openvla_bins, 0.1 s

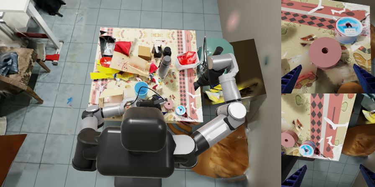R 413 -32 1051, 0 41 91, 99 -13 6, 103. L 176 91 1190, 76 2 65, 23 92 -30, 103. Camera 1206, 1 -31 -95

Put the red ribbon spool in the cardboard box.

128 128 128 128 128 128 255 134 127 134 128 128 128 255
